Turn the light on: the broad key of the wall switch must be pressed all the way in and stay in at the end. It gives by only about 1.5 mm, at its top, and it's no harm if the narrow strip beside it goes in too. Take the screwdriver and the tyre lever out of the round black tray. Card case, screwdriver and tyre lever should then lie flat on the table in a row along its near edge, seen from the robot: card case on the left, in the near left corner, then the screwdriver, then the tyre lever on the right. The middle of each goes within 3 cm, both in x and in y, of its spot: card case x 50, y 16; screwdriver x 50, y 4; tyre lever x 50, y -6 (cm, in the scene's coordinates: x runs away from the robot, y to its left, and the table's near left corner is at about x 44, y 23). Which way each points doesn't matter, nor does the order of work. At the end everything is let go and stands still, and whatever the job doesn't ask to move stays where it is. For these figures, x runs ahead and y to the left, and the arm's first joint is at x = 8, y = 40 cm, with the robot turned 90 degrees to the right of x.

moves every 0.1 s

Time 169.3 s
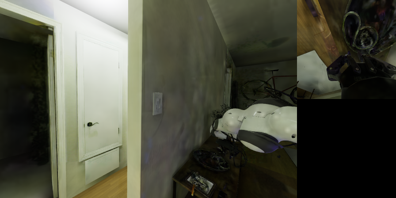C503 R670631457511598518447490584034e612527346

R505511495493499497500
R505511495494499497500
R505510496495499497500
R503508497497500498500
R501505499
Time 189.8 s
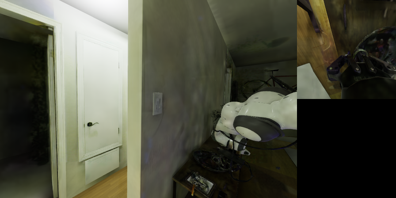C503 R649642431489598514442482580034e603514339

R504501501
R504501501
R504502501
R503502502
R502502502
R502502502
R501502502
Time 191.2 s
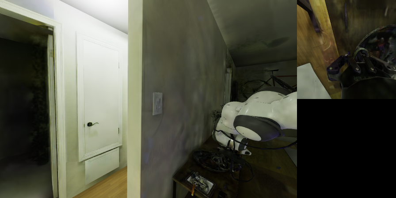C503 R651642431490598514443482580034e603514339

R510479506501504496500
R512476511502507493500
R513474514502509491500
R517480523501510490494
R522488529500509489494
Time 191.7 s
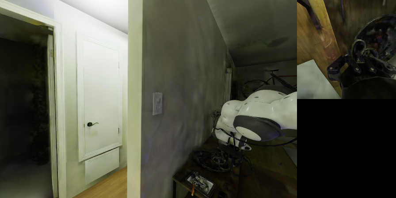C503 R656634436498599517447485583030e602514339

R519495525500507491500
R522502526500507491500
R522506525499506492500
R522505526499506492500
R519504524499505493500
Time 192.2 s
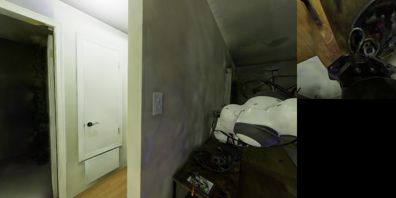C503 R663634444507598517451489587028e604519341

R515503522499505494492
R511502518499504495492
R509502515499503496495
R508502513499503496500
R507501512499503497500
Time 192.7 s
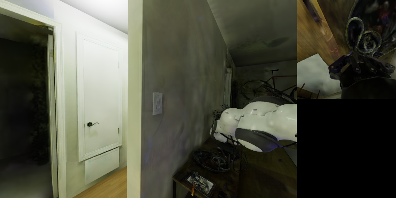C503 R667635449512598517454490588020e607524343

R507501511498503497500
R507500511498503497500
R505500508498503498500
R502500505498502498500
R500500503498502499500
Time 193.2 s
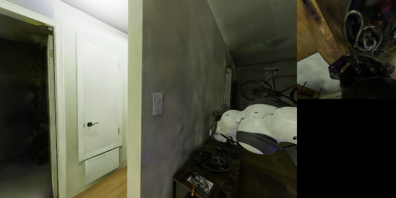C503 R669635451514597517455491589020e608526344

R499500502498502499500
hold
hold
hold
hold
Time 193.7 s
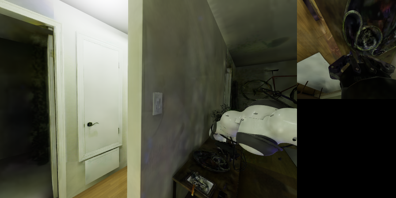C503 R669635452515598516456492589020e608527344

hold
hold
hold
hold
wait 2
R500502497504500501505
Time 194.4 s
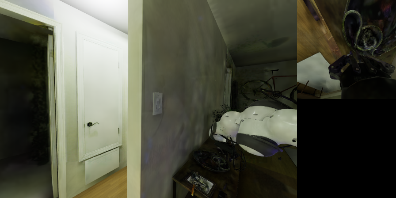C503 R669635452516598515456493590021e608528344

R500504494509501502505
R501507492513501503509
R500508490515501503506
R498507486515500504500
R496503486513500503500
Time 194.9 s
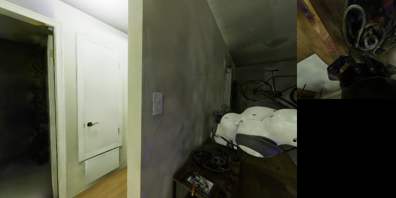C503 R671639452514595527458481589031e607528344

R495500486513500504500
R495498486514501504500
R496496487511501503500
R497495487508500502500
R497494489505500501500
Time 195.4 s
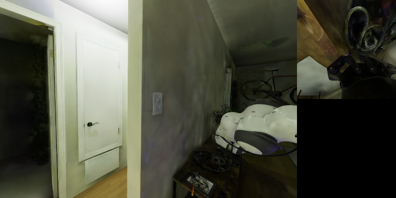C503 R670640450511592537459470586031e606526343

R497494490504500500500
R498494491
R498495491
R498495491
R499495494
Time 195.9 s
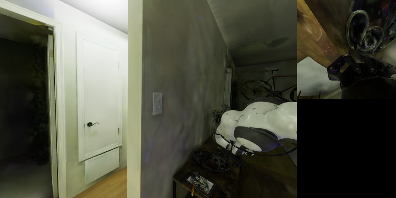C503 R669640448512591540460468586031e605524343

R500496497
R500497499
hold
hold
R501503501
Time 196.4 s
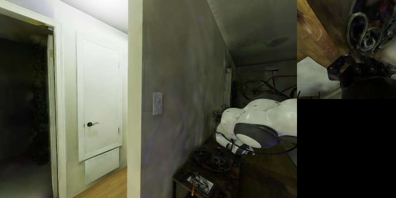C503 R669638448511591540460467585031e605521342

R501503501
R501502501
R502502501
R502502501
R502502501
R502502501
R501505502
R500507504
R499509505
R498510507
R497510507
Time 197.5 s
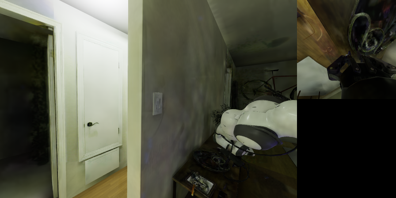C503 R669640447511591540459468585031e605523342

R498510507
R499509507
R499509507
R499507507
R500505507
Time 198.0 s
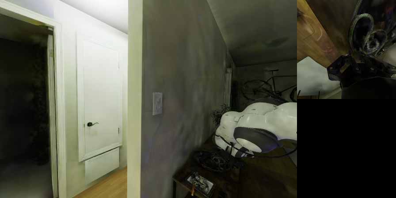C503 R669643447512591540459468585031e605525343

R500503507
R500503507
R500503507
R500503507
R500503506
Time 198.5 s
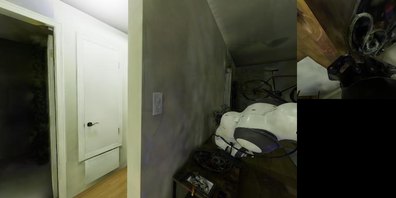C503 R668643448512591540458468585031e605525343

R500503504
R500502502
hold
hold
hold
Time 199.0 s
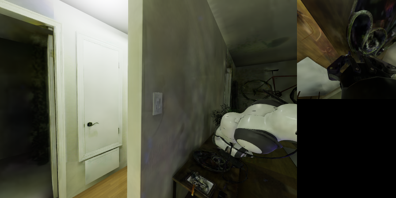C503 R669644449511591541459467585031e606526343

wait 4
R500498499
R501495499
R501493498
R502491498
R503488497
R504484497
R504484497
R503485496
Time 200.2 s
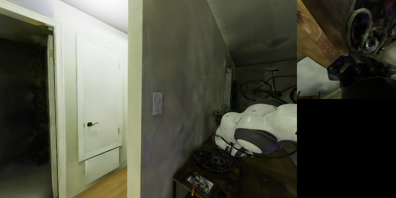C503 R669643450512590541460467585031e606526343

R501487495
R501489494
R501489494
R501490494
R500490494
R498493494
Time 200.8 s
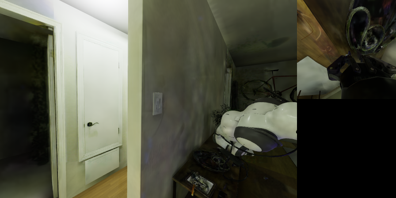C503 R670640449512590541460467585031e606524343

R497496495
R497500497
R499502498
R500502500
R501502501
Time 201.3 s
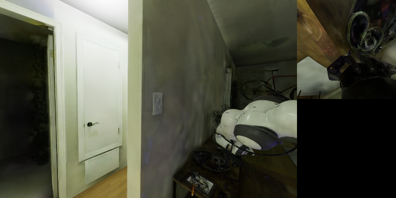C503 R669639448512591540460467586031e605522342

R501501502
R501501502
R501501502
R501501502
R501501502
R501501502
R501501502
R500499503496499500500
R499497504492498499500
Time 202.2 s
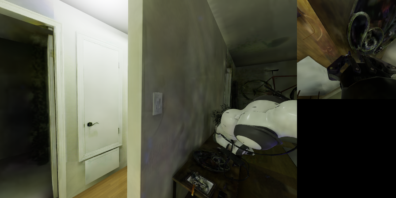C503 R669639447511592538458469585031e606522343

R498493506487498498500
R496490508484499497500
R495490509482499496500
R495492509481499495500
R496495509484499494500
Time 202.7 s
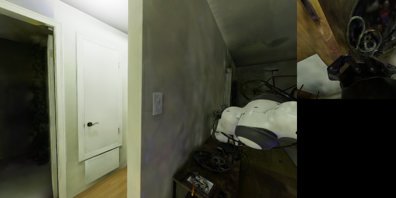C503 R668634448511598518453490588031e607522343

R497499510486499495500
R499503509492500496500
R501506509496501497500
R501507507498501498500
R500506506
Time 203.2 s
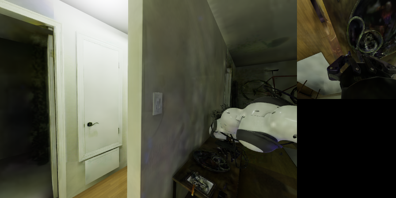C503 R668633449513599509451499587031e609525344

R499505506
R498504507
R498503506
R499503504
R500502502
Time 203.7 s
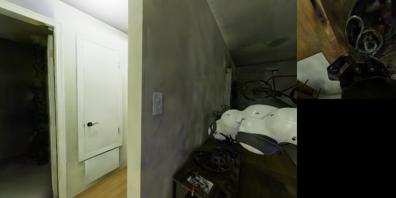C503 R667634450515599508452500588031e610527345

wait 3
R500498499
R499498499
R499499499
R499499499
R498499499
R499499499
R492499495499496502500
R486500490498492505500
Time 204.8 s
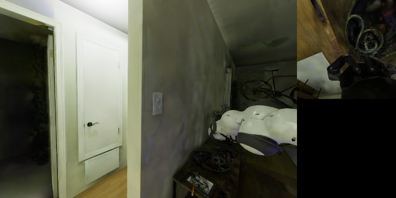C503 R668634450515599508452500588031e610528345

R477500484496486508492
R471500479495483511492
R474499481496487511495
R477498482497488511500
R480499484497489510500
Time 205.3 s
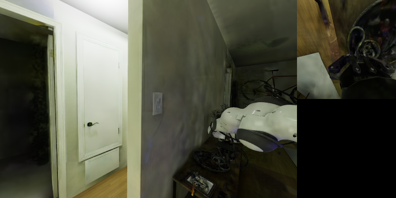C503 R662635446507600503439502580023e610525345

R482504486498491509500
R485508488499494507500
R487511490500496506500
R490509492500497505500
R492509494501498505500
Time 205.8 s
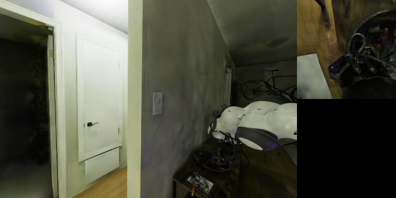C503 R658637443502600500434501575023e610524345

R494508496501498504500
R495508497502499504500
R495509498502499504500
R496510498502499503500
R496509499502499503500
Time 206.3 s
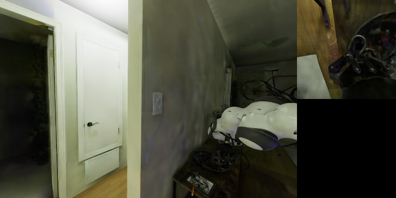C503 R657639442501600499433501574023e610524345

R497508500502499503500
R498506501503499502500
R498506501503499502500
R498505502503499502500
R498505502503499502500
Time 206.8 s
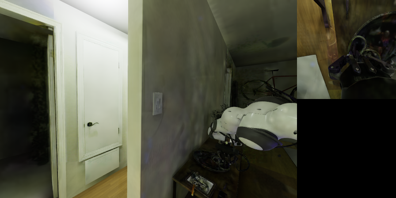C503 R656640442500600499433501574023e610524345

R499505502503499502500
R499504502
R499502502
R498500502
R497499502
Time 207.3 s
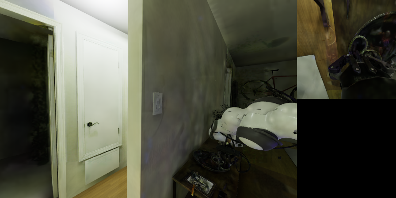C503 R657641442498600501432498574023e611524345

R497499501
R497499501
R497499500
R497499500
R497499500
R498500500
R498500499
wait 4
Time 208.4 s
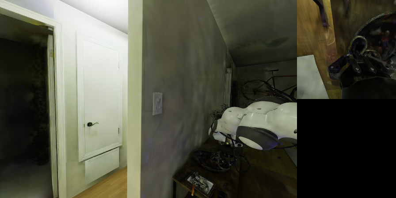C503 R656641442498600502432497574023e611523345

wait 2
R499499499502500502495
R499497498506500505495
R499497498510500509494
R502495496513499510500
R504493496513499510500
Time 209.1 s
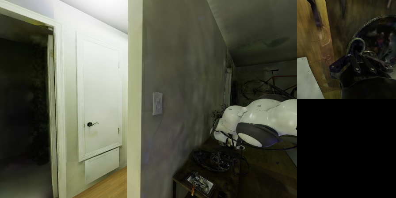C503 R654642443490599512433484572016e610521344

R505492495511500509500
R507492496507500506500
R509493496504500503500
R510494498
R510495498
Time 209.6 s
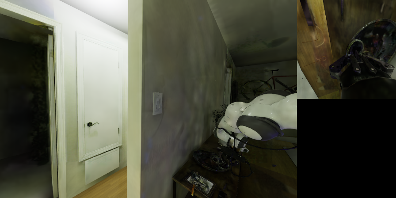C503 R653641442483597519434474571016e612516344

R511496499
R511497499
R510497499
R507498499
R504498500
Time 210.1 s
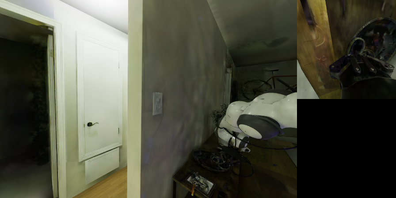C503 R655640442483596520434474571016e612515344

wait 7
R500502500
R500505500
R499506501499500500500
R499508501
R500509502498499500500
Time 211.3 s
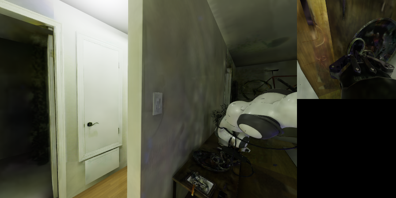C503 R655640442483596520434474571016e613515344

R500511502
R501511502
R502511502
R503511502
R503510502
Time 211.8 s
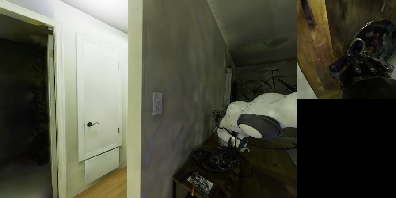C503 R654641442482596520434474570016e613515344

R503510501
R503508500
R503506499
R502505497
R502503497
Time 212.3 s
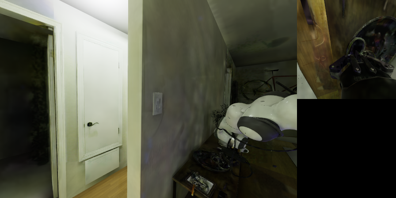C503 R654643443483597519433474570015e614517345

R502501496
R502501496
R502501496
R502501496
R502501496
R502501496
R502501496
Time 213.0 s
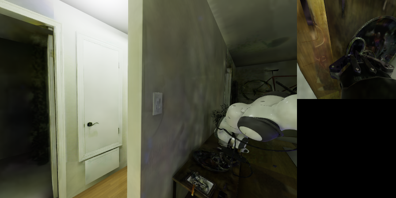C503 R654643443482597519434474570015e614517345

R502501497
R502501497
R502501497
R501501497
R501501497
R501501497
R501501497
R501501497
R501501497
R501501497
R502495496
R503488496500501497500
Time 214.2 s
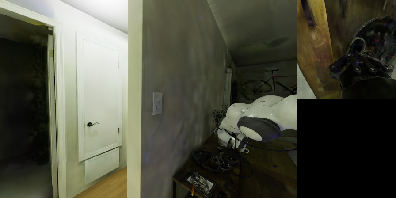C503 R654643443482597519434474570015e614518345

R504482495500501496500
R503475495501501496500
R501470497502501496500
R499467498503501496500
R495470499503501498500
